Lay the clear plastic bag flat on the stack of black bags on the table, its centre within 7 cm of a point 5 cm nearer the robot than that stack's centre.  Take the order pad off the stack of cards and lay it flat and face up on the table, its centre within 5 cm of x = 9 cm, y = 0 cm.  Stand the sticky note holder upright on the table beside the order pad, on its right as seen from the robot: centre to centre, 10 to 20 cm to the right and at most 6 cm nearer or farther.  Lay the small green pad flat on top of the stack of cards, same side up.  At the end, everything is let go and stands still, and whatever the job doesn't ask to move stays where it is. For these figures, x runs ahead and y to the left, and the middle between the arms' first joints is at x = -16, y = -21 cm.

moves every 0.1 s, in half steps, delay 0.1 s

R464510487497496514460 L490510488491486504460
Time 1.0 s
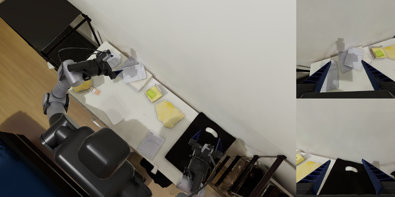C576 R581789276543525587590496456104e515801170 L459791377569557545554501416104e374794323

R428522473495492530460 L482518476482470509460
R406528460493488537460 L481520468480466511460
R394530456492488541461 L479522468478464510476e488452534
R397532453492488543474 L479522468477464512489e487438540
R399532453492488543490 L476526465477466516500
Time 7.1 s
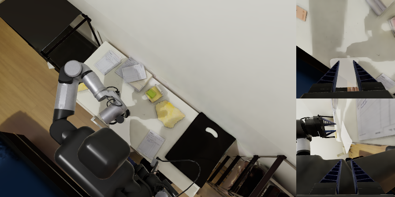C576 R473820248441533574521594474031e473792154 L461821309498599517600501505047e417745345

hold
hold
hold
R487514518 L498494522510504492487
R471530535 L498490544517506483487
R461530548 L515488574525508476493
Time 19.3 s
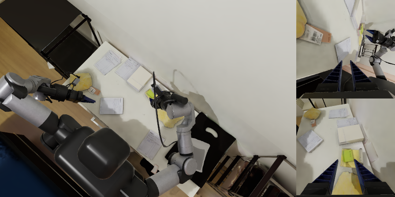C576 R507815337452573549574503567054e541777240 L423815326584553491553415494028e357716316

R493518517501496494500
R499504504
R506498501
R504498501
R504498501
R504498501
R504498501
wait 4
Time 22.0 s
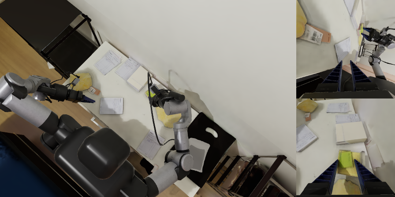C576 R507822340453574549572500569054e538779243 L423815326584553491553415494028e357715315

R498498500500500500488
R498498500500500500479
R500498500500500500485
R500498500500500500489
R500496500500500500489
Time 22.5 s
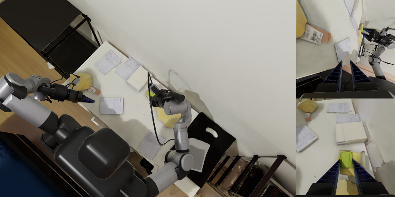C576 R506822340453574549573500569040e538778244 L423815326584553491553415494028e357715315

R500484500500500500489
R500472500
R498458502
R498452502
R500468502
R500490502
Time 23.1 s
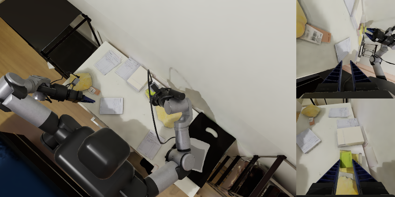C576 R507814340453574549573500569040e538776246 L423815326584553491553415494028e357715315

hold
hold
R479500527500504500490
R457502555500512500490
R439502578500516500490
R435504590500518500490
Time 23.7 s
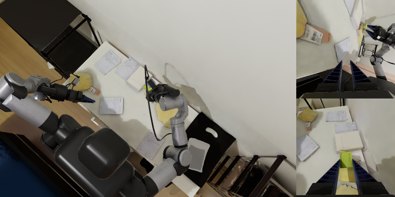C576 R499814351457574553578500563040e533774252 L423815326584553491553415494028e357715315

R441518579500514500490
R452534564500512498490
R475544536500508498490
R487544514
R502534502
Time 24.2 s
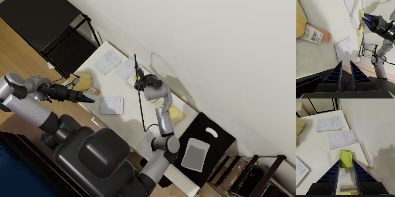C576 R488820364462573557583499556040e522773262 L423815326584553491553415494028e357715315

R498516500e506490501
R500506500500500500515e510484502 L532490502514504499540
R506504501498500498515 L564480504529508497540
R508466491498500500510 L599464506540514495540
R511428482 L615460507545516496540
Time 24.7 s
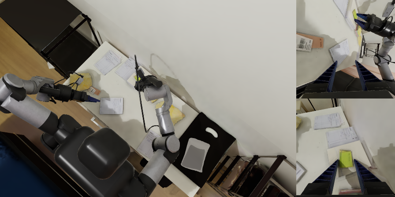C576 R489822363463574555583501556054e525772260 L434813327584554497552418476074e356715315

R540422457504504501500 L619462516549516501529
R564440428504506501500 L618470524548514505513
R579468413502508500500 L622480534545514510500
R577478410504508501500 L622486545544514514500
R582486407502510500500 L628490532545512518500
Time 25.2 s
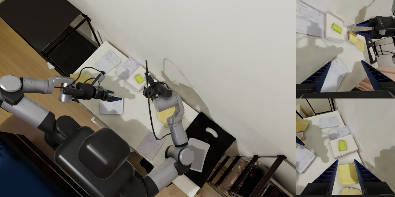C576 R506808346466573560587499550054e540771244 L464809336579560511553442439103e360725322

R582486407502510502500 L631498516545508522500
R582486409502508502500 L621500481543510522500
R586488408502510500500 L602504466540508524500
R581486411502510500500 L576506463536508525500
R579486415502510500500 L556506472535506523500
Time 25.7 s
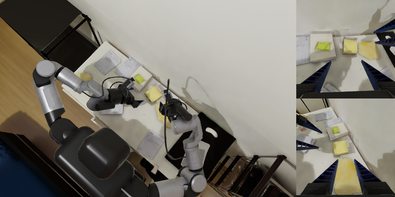C576 R529804321471572563591500541054e551771219 L491812334564570532558483421103e391740344

R565488433504508501500e506502424 L545506488527504517500
R550492446502506500500e501504441 L543504498518502511500
R524496470 L523500506509500506500
R508498491 L506498503
hold
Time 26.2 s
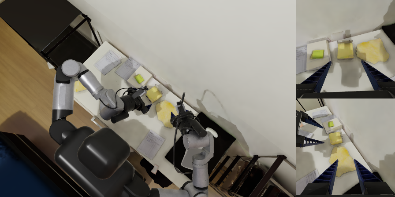C576 R540802310474571566593500537054e553771205 L499813332558571540557500418103e413744346

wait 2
L512516512
L525536521502498500500
L529548521
L531548522500498502500
L530548526500496502500
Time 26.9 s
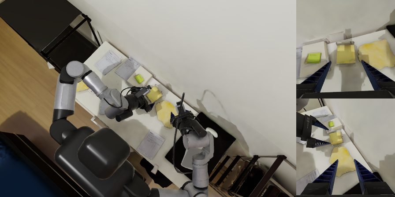C576 R539802310474571566593500537054e553771205 L505821337558570542558501419103e416748346

L530548526
L519532516500498500480e509532498
L507514507500498500480e500522500
L504502501498500500464
L502500500500500500474
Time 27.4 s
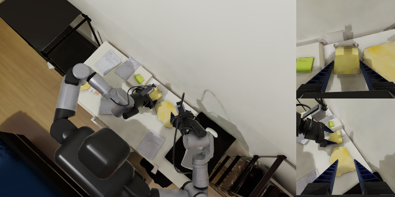C576 R539802310474571566593500537054e553771205 L509828340557571542559501420074e419753345

L500498500500500500485
L500498500500500500485
L499476496500500500485
L495454493
L499442494
L499446494
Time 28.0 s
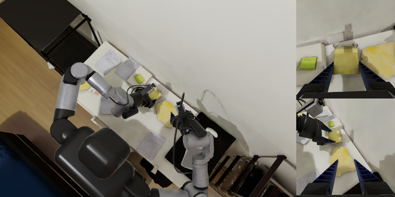C576 R539802310474571566593500537054e553771205 L508821339556571542560501420074e418750345

L500468498
L504486501
L502496500
L502496500
L502496500
L502496500
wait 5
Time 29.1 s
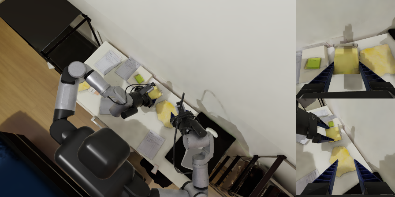C576 R539802310474571566593500537054e553771205 L508817339556571542560501420074e415747346

L485500483500516500490
L472500466500532500490
L457504458500540500490
L452506451498546500490
L449506448498548502490
L450506450500546502490
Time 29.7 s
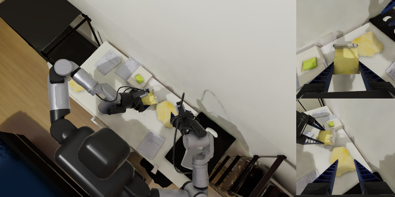C576 R539802310474571566593500537054e553771205 L500816329568570521528501404074e401743346

L450506448498546502490e425486486
L450506448498546502490e432484483
L454500451498544500490
L452502451498546500490
L454502453498546500490
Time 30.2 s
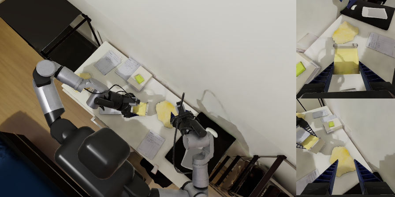C576 R539802310474571566593500537054e553771205 L486817312569571485477501403074e383737343

L453504457498544500490
L453518455500538500490
L450534450500534500490
L462546461498516502490e489530504
L476548473e495538507
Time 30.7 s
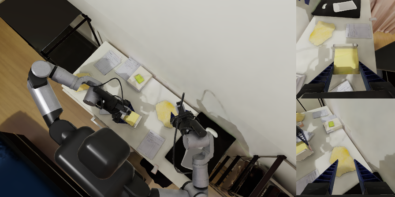C576 R539802310474571566593500537054e553771205 L475823302561571465449502414074e379735341

L489530484
L496514491
L500506498498500500530
L500504498498500500530
L482476511498500500522
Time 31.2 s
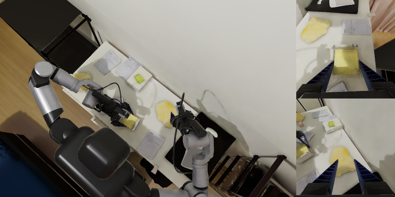C576 R539802310474571566593500537054e553771205 L474827300561571465449501414099e376738340

L464450520
L462428544
L462414554
L481422572
L496440577
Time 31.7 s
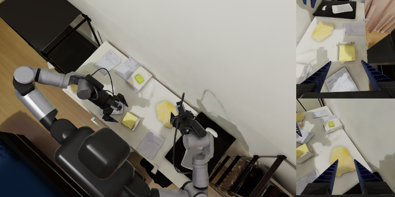C576 R539802310474571566593500537054e553771205 L465809310561570463448500415103e365731332

L503458564
L501470549
L500486524
L500496510
hold
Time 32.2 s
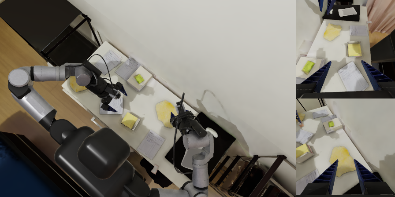C576 R539802310474571566593500537054e553771205 L465802319561570464449501414103e363729330

hold
hold
hold
hold
hold
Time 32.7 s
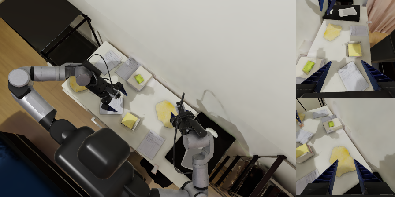C576 R539802310474571566593500537054e553771205 L465802320561570464449501414103e363729330

hold
hold
hold
hold
hold
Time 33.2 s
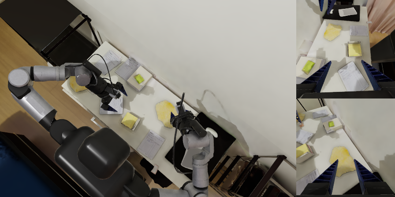C576 R539802310474571566593500537054e553771205 L465802320561570464449501414103e363729330

hold
